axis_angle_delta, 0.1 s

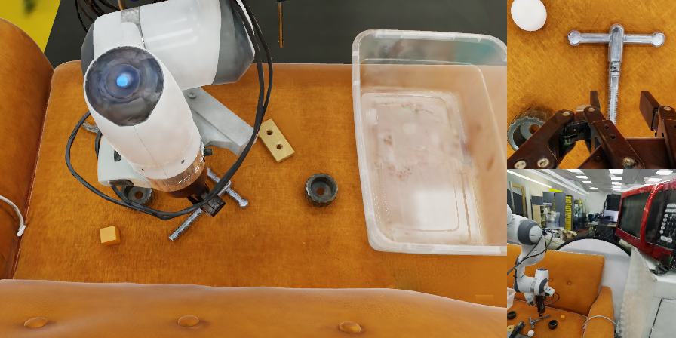R 509 8 63, -11 5 -99, 67 74 -4, 44. Camera 769 104 675, -45 0 -89, 0 100 0

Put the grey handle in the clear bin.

position: 0.0 0.0 -0.1; rotation: -0.29 0.96 -0.05 0.6; gripper: 4.4
